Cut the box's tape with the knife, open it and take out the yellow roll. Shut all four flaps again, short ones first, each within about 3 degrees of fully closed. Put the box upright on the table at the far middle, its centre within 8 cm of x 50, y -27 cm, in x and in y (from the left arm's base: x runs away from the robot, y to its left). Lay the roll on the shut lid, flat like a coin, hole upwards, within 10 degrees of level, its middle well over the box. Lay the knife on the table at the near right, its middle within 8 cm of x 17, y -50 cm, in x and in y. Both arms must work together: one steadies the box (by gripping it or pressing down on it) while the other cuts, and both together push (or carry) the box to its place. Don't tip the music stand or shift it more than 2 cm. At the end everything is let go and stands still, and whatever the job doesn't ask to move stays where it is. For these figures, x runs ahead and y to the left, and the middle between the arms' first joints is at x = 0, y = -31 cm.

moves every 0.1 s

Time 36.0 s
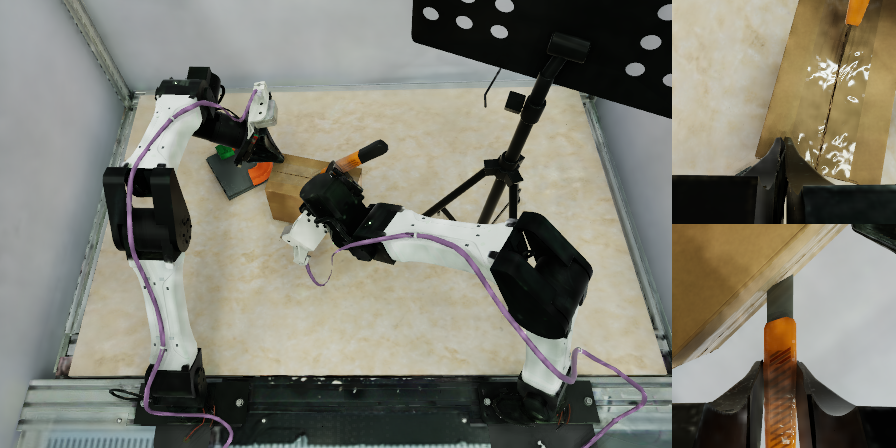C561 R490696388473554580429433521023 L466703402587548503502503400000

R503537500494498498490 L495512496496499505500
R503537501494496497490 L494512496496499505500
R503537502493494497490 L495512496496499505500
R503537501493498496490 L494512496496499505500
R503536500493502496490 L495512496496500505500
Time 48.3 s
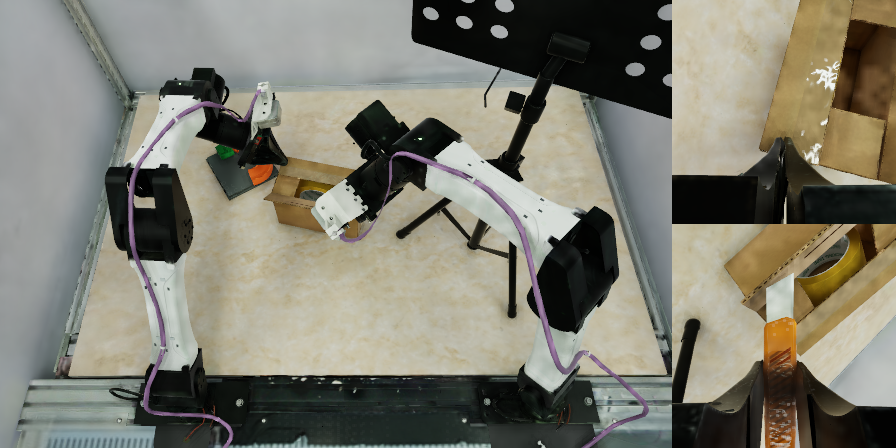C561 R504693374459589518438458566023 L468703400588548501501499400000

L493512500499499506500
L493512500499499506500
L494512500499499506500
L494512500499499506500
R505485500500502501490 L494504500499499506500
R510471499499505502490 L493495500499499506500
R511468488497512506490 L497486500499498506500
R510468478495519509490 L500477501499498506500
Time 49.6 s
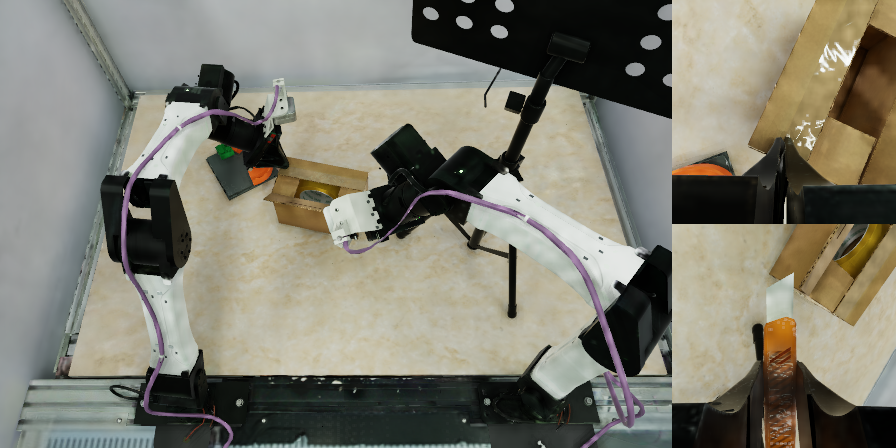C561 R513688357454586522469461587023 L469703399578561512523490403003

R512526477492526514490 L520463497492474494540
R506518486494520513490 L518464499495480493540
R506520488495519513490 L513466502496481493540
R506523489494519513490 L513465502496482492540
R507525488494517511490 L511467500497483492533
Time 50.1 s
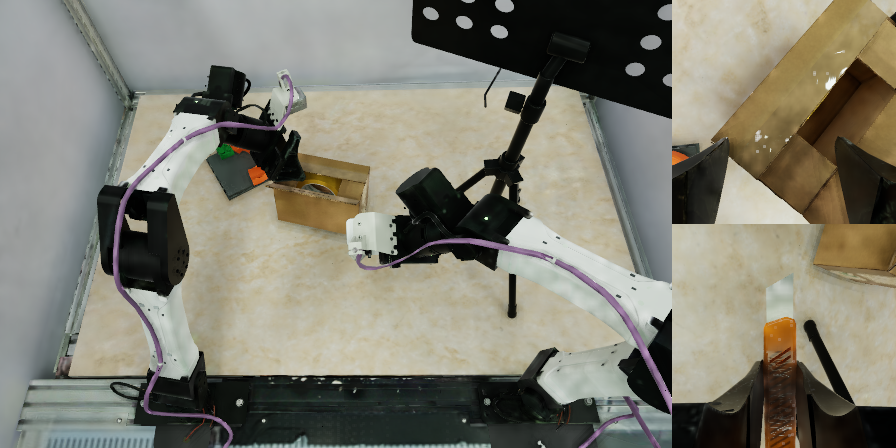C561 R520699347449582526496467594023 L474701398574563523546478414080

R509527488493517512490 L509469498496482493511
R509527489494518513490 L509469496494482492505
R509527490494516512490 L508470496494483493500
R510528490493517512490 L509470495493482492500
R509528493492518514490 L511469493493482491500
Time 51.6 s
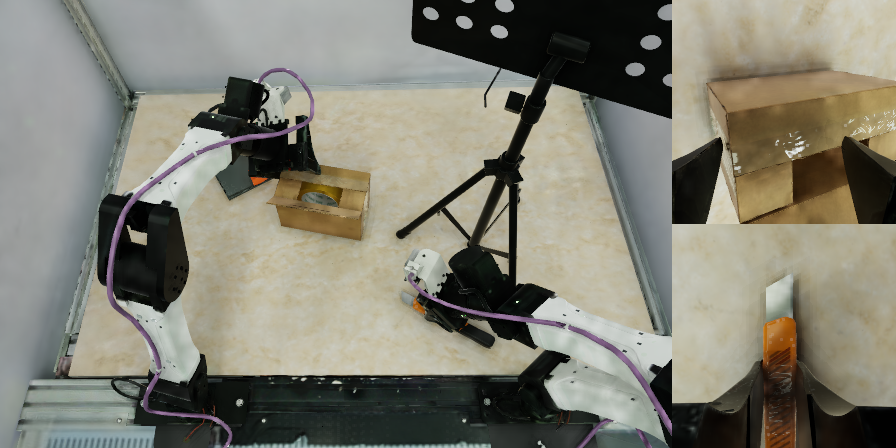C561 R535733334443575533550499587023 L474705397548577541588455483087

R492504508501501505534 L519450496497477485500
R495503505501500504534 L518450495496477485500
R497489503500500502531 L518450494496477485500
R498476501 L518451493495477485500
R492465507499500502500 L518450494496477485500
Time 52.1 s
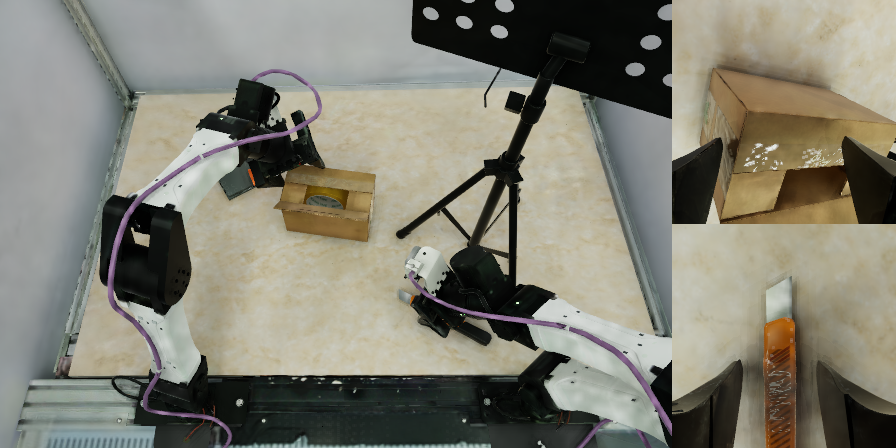C561 R534730335441572536550498587056 L475705396536582544586453518087

R484457515500500504500 L518449494497477486500
R486470514 L518447497500483486500
R485479515497499502460 L518445498502485486500
R482483518497499502460 L518445500504486486500
R476478525498499504460 L519446501504485487500
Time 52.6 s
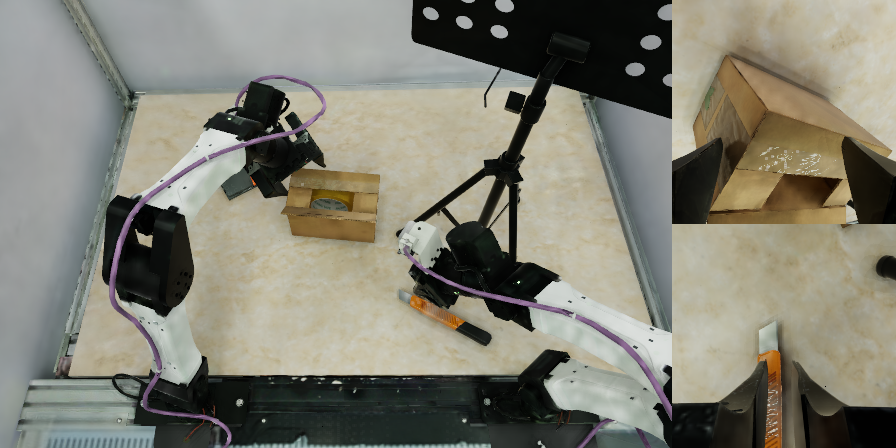C561 R528718342438569538551498586015 L476706394525587543578456544087

R479480522500499505482 L519446501505490487500
R479477525501498506488 L520446501505490487500
R480476529502498506500 L519448502504489487500
R476470537503499507500 L519450502503486487500
R480476531503499506500 L520451502505490487500
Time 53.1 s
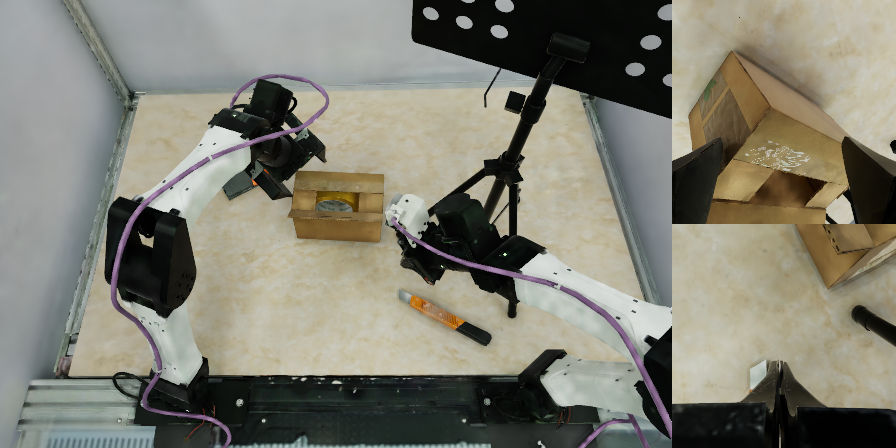C561 R521710350435565538551500586000 L477704393518589542569458558087

R480476532503498507500 L520455502504489488500
R480477534503498507500 L519458501503488488500
R477473541504498507500 L520458501502486489500
R481477534504498506500 L520460502503489489500
R479478534504497507500 L519461502503488489500
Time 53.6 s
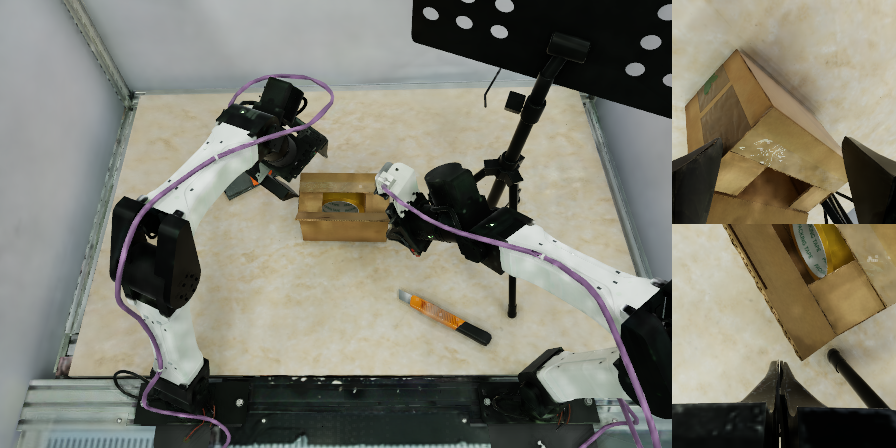C561 R515702360431560540551501586000 L478702393511590542559460570087

R478480536504497507500 L519463501502487489500
R474480542505497507500 L519464500501486490500
R478483536505498507500 L518465500502489490500
R478487532505498507500 L517465500502489490500
R478490529505498507500 L515466499503490490500
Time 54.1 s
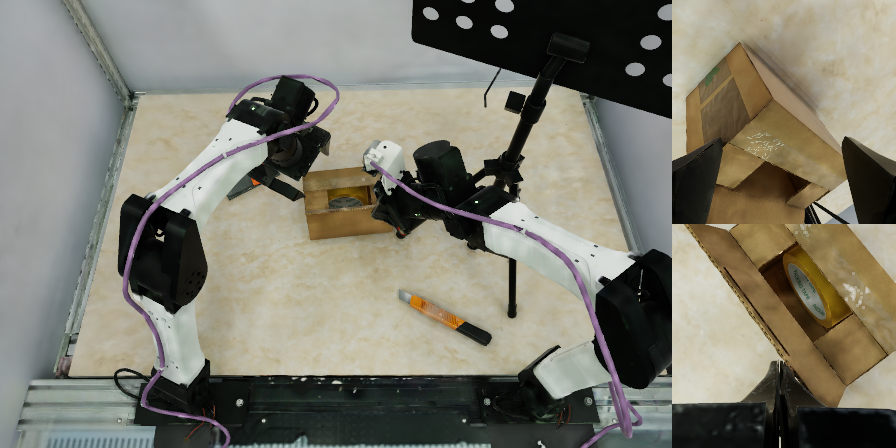C561 R508699369427556540549502587000 L479702393504592539547463580087

R477492530505498506500 L515466500503491491500
R478493528505499506500 L516466500503492491500
R480493524505499506500 L516466500503494490500
R482492521505499506500 L516467499504495490500
R484492520504499505500 L514467499504496491500
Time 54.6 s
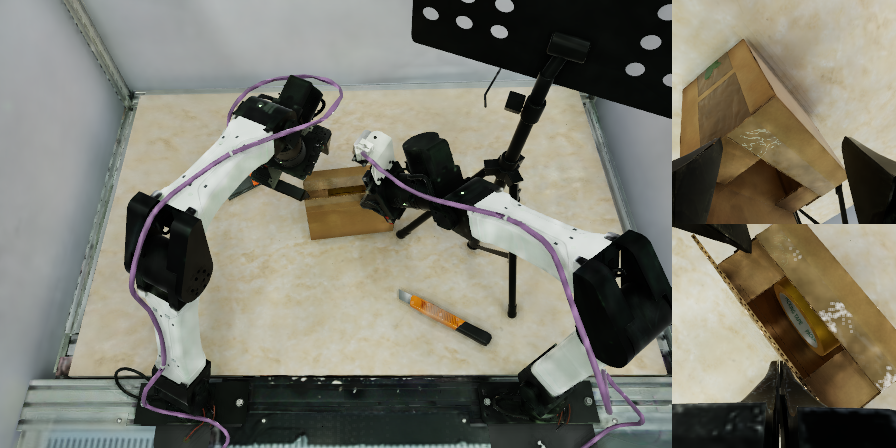C561 R503699375426553541549501587000 L480702393500593538539465585087

R484492519504499505500 L514466499504496491500
R485492517504499505500 L515466499504497491500
R487492514504498504500 L517467499503491492500
R489493512503498504500 L518467497501484493500
R490493511503498503500 L518467498502486492500
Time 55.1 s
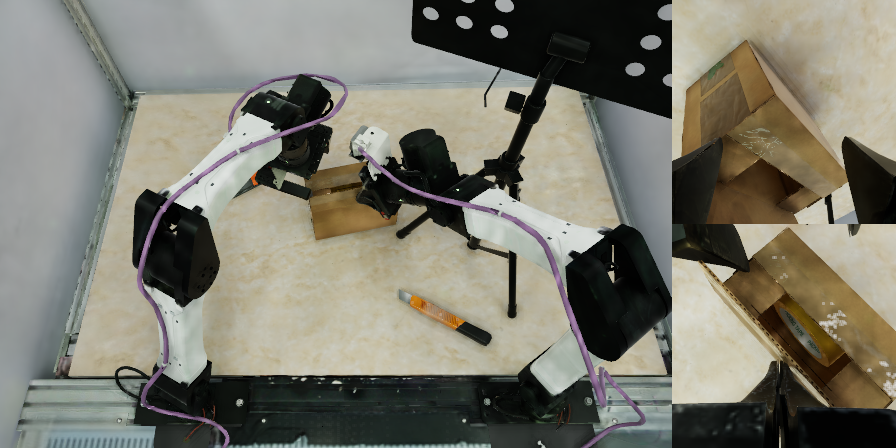C561 R501699377425551542549501587000 L481701393494593536531468589087

R491494510503498503500 L516468497502490491500
R491495510502498503500 L510469496503494491500
R492496509502499502500 L509469496503497491500
R495496507502499502500 L510470497503499491500
R498496504 L511470496503500491500
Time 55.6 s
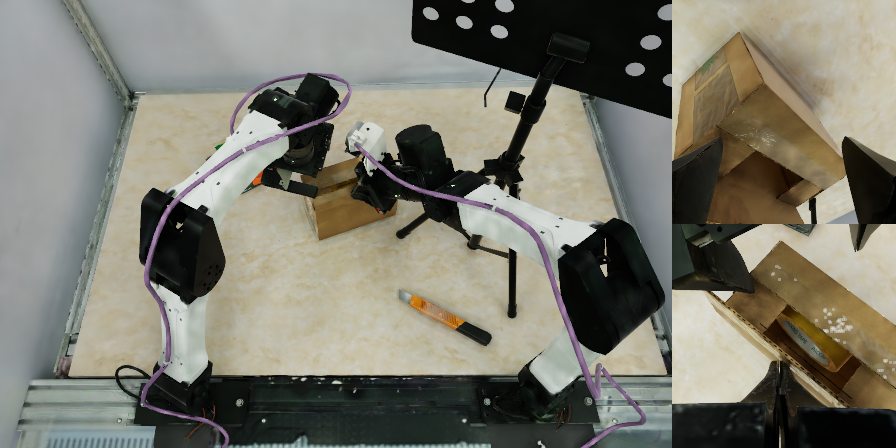C561 R499698379423549541548501588000 L482700393492593535524468592087

R500497502 L511472497503501491500
R501499501 L510477497503501492500
L507481497503501494500
L504483498503501496500
L502488500503501497500
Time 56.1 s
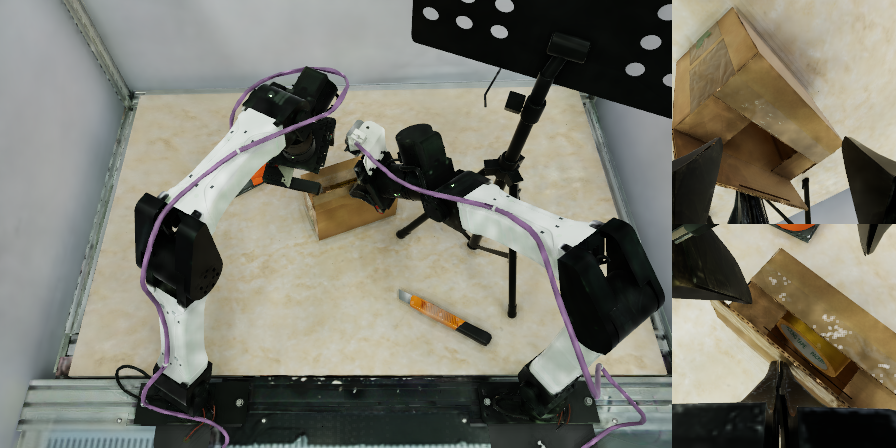C561 R498697380423548541547501588000 L485695392498593536522465591087

L500494501
L500501502
L499505502
L499505503
L499505503
L499505502
L499505502
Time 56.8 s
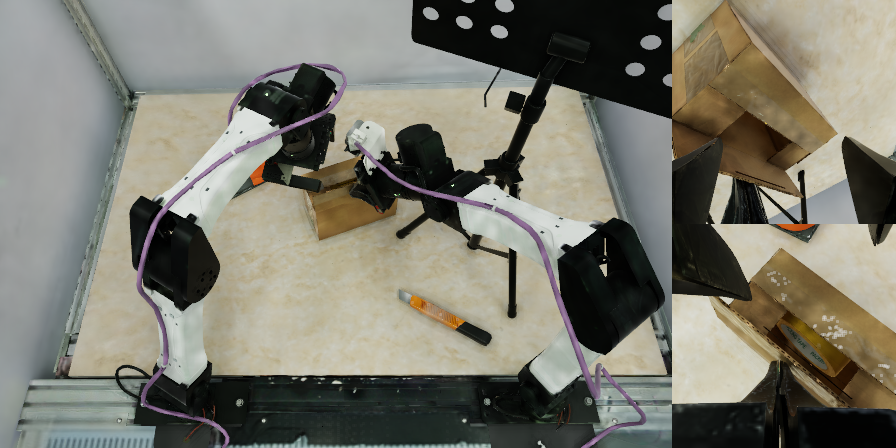C561 R498697380423548541547501588000 L485692392500592538521463590087

L499506501
L499506500
L499506499
L499506499
L499504500
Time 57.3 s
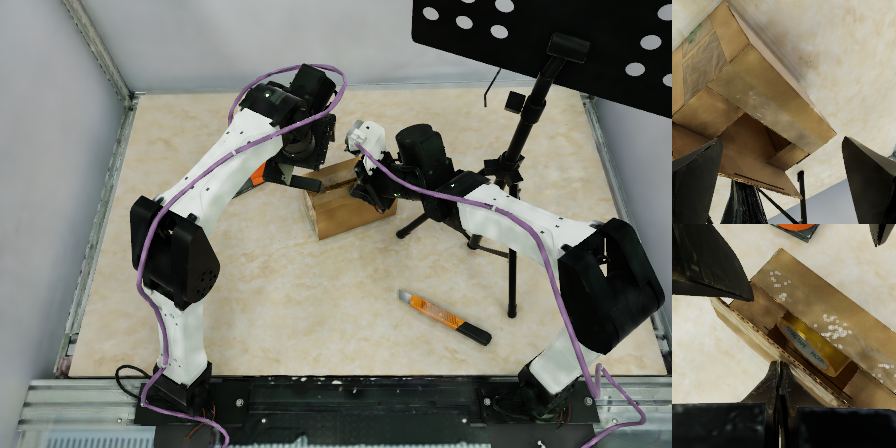C561 R498697379423548541547501588000 L485693392500592538521463590087

L499504500
L499503500
L499503500
L499503500
L499503500
R499491496502492499500 L499491500
R499482493503484497500 L498478501500502501500
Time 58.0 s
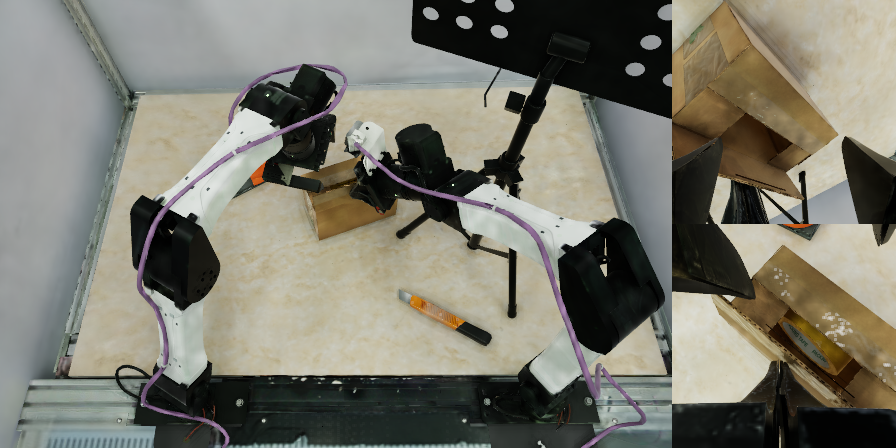C561 R498697379422549539545501589000 L485693392500593538522463590087

R496476491504477496500 L492475505501509501500
R496476489504473495500 L487474508503516500500
R491491487502471494540 L480482507503522501500
R487507484500470492540 L478485508503526500500
R483517484498470491540 L482482509505529499500
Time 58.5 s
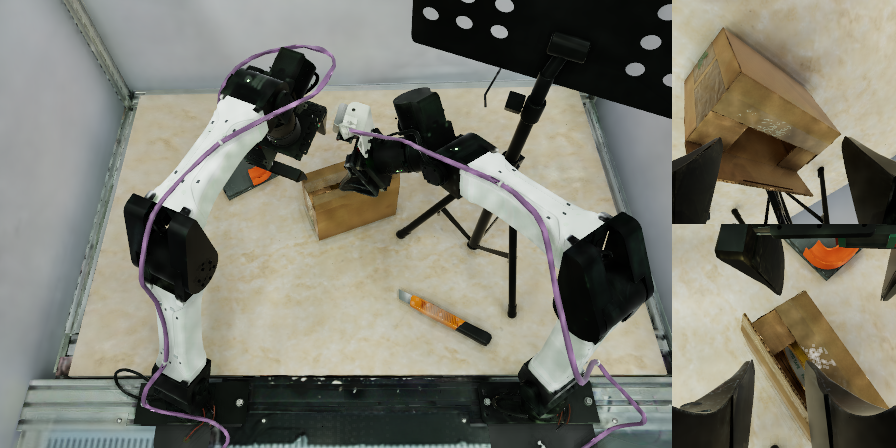C561 R494685379415548520518491598040 L478690395503593537539465585087

R482518484499469491510 L486479510506531497500
R480515484500469492507 L494479507507524496500
R479513482500468493500 L501479505507517495500
R478515479500468493500 L507481504506510496500
R478517476499468492500 L508482503505506496500
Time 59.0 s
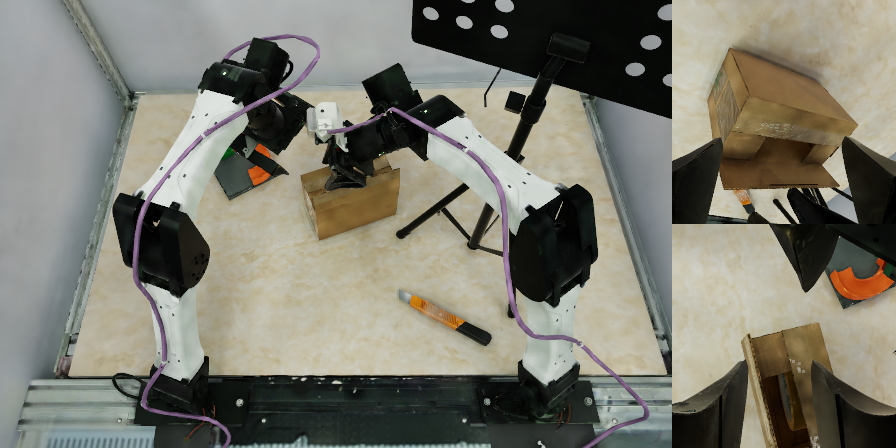C561 R485686380416555495484485598048 L474689397511592537556464574087

R485523475497474493500 L507482503505504496500
R492528475496479494500 L506483503505502496500
R500525476494486495500 L505485503504501496500
R501521481494491497500 L504488502503501497500
R499517485495494499500 L502489502503500498500
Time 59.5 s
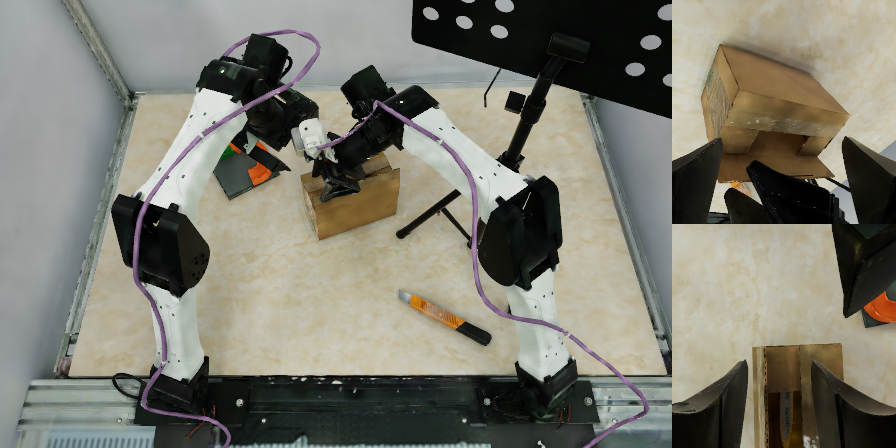C561 R482692377422560481466486593048 L475686398515591539557460572087

R498516487496495500500 L501492501
R498516487495496500500 L500497500
R498518487495497499500 L499497499
R498518488496497500500 L499497499
R498519488496497500500 L499498499
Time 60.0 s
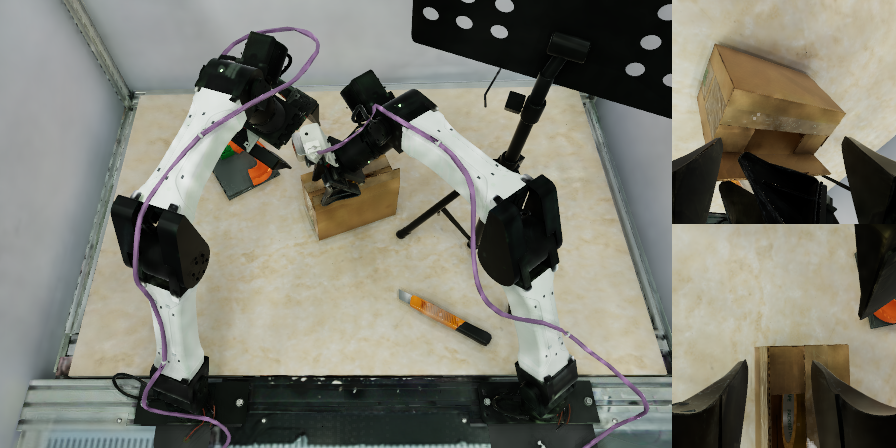C561 R482695376423560480465487593048 L475685398515591540557459571087

R498518488496497500500 L499498499
R498512489497497501500
R497508490497497501500
R498506489497497501500 L500503499
R498505489497497501500 L500504499
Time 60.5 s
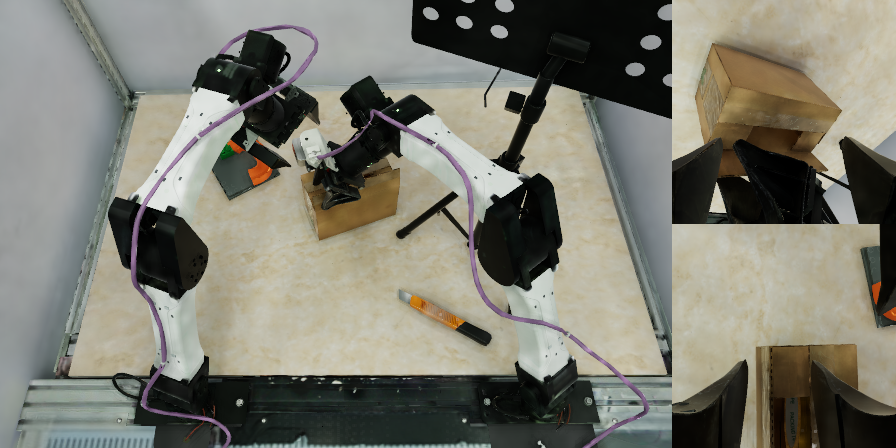C561 R482698376423560479465487593048 L475684398516590541557458571087

R498505489497497501500 L500504499
R498505489497497501500 L500504499
R498504489497498501500 L500504499
R498502492 L500504500
R499499495 L500503500
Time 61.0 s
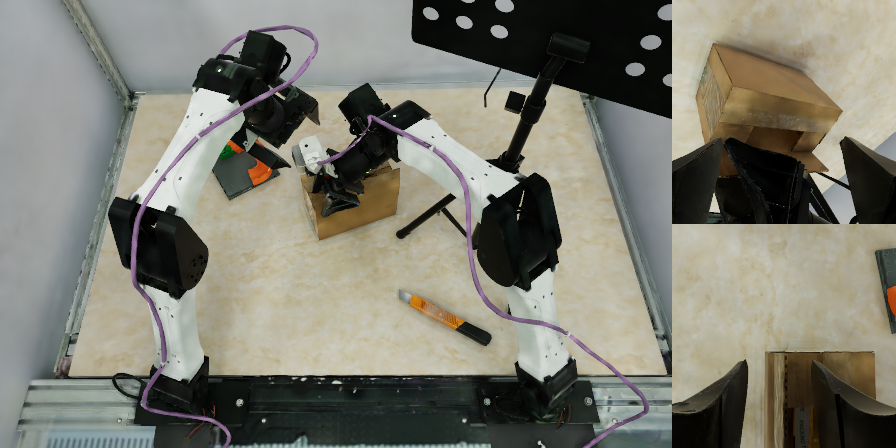C561 R482700373423560476463490592048 L475684398516590541557458571087

R500495499 L500502500
R500494501 L500502500
R501494501 L500502500
R501495501 L500502500
R501496501 L500502500
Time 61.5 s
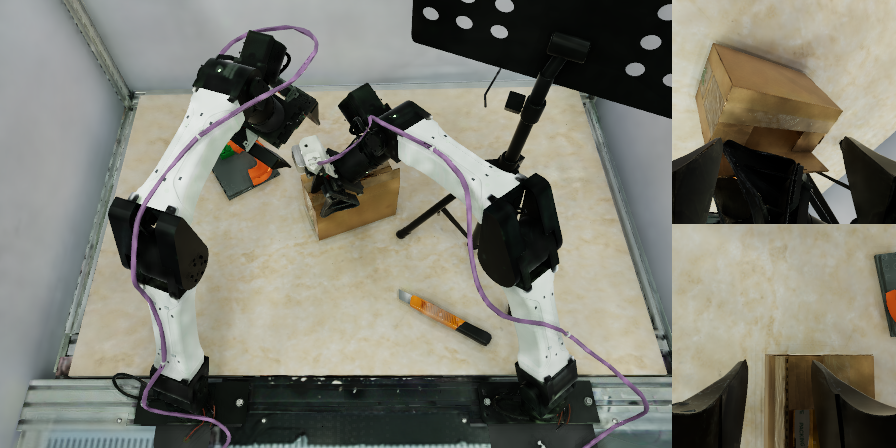C561 R482699373423559476463489592048 L475684398516590541557458571087

R501498501 L500502500
L500502500
L500502500
L500502500
L500502500
R498495497496500495482
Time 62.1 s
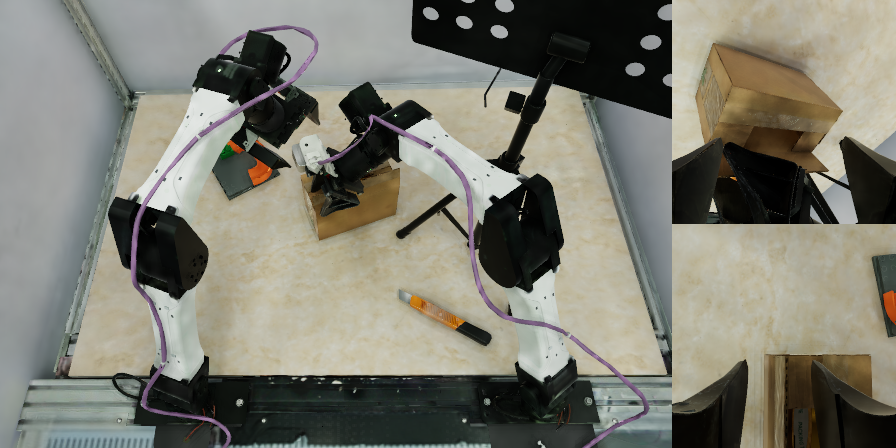C561 R482699373423559476463489592046 L475684398516590541557458571087

R494489494492501490482 L500502500
R494490494493501490486
R498506493492501490500
R506526489490501488470
R508529495492502489470
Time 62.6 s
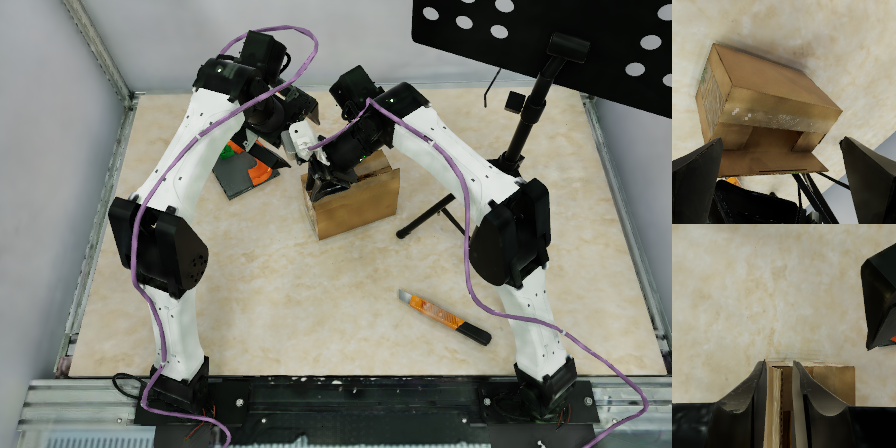C561 R479690372424559473461491592010 L475684398516590541557458571087

R505525499494502491481
R503521501496502493500
R502518502497502494500
R501511502499501496500
R501502499
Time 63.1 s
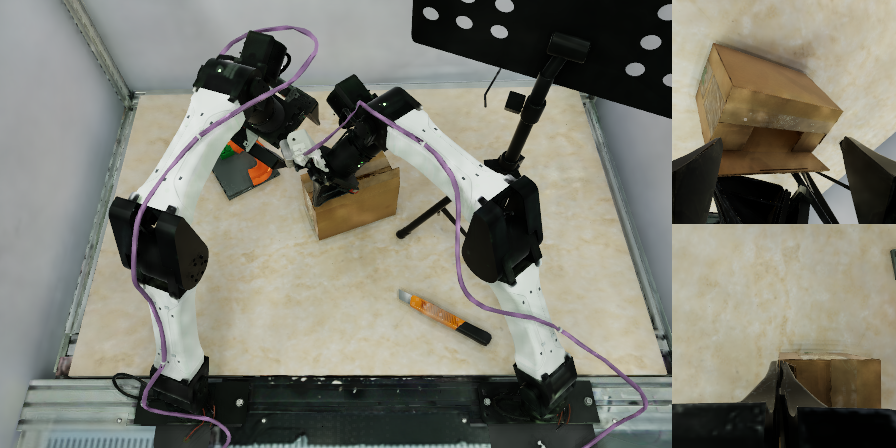C561 R481697371428564472463499593000 L475684398515590540557458571087

R500497497
R500496497
R500495496
R498494495504500503500
R496493494508500505500
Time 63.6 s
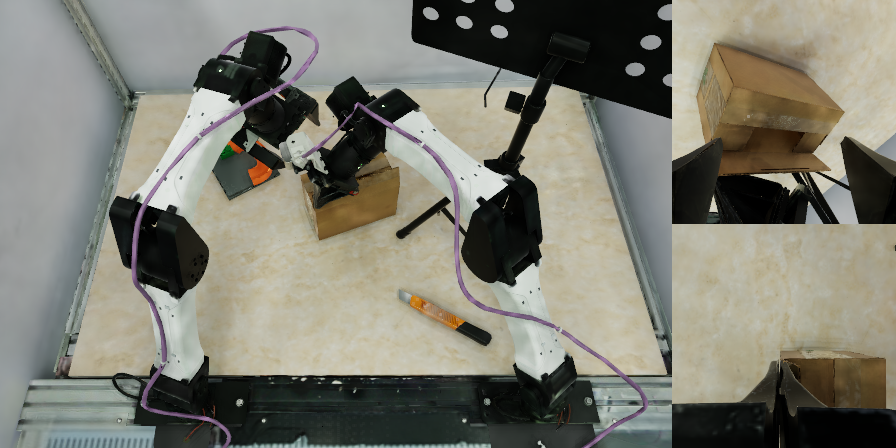C561 R481699371429565472463501593000 L475685398515590540557459571087

R492490493512500506500
R488482495516500509500
R483475499519503511500
R480476500519506511500
R478479502519510510500
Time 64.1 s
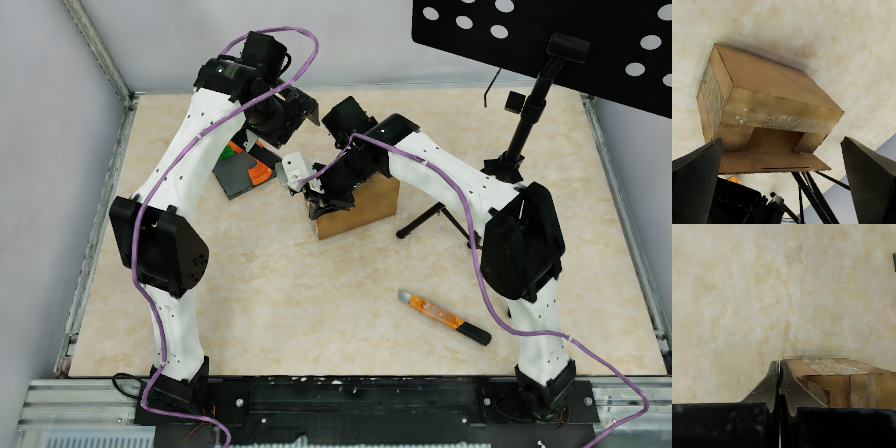C561 R478700366427566480465489593000 L475685398515590540557459571087

R475480504519512510500
R474481506519515509500
R474480508519517509500
R474479510520519509500
R475479511520521509500
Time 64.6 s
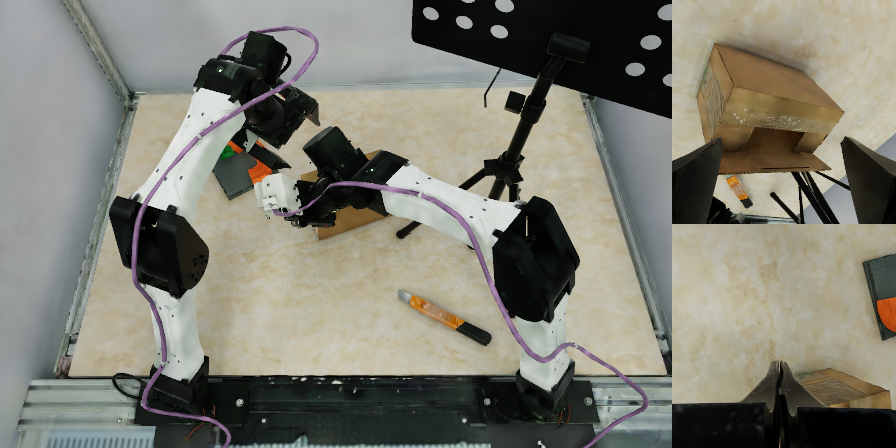C561 R470701363425566502478473594000 L475685398515590540557459571087

R476478512520523508500
R478477513520524508500
R480476515520525508500
R483476516520526507500
R486478517520527506500
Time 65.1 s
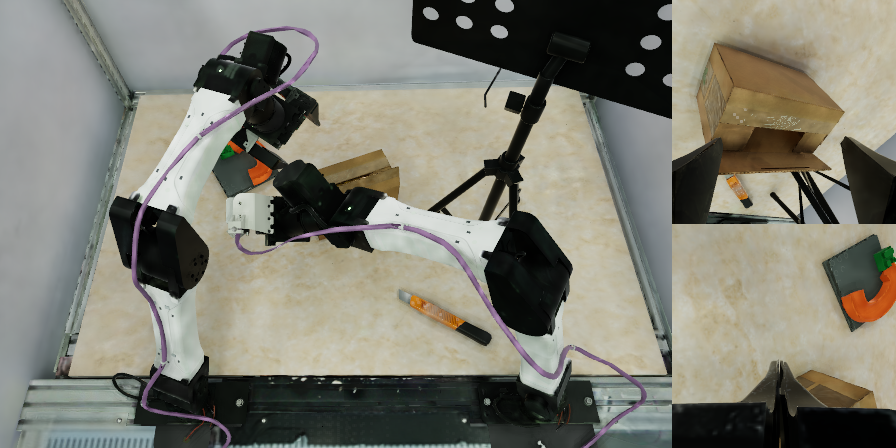C561 R461700363428562531500455589000 L475685398515590540557459571087

R487482518519528505500
R489488519518528503500
R490492521517528502500
R489488524518528502500
R489482525518528502500
